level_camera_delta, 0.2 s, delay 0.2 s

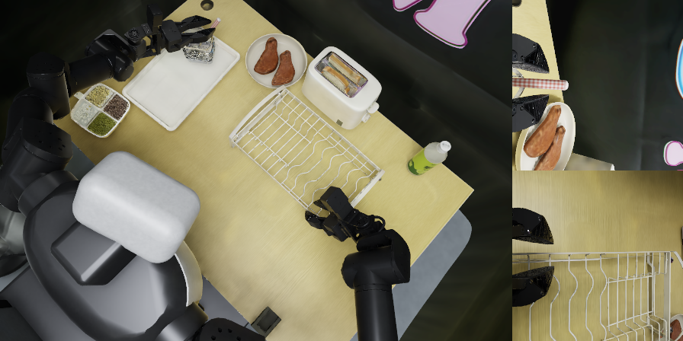R 161 1097 193, -41 82 39, 69 0 73, 30. L -149 1089 791, 86 25 45, 46 0 -89, 27. Camera 1228, 0 96 27, 100 0 0

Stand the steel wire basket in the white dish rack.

R500500500500500500499 L458487478496516529506
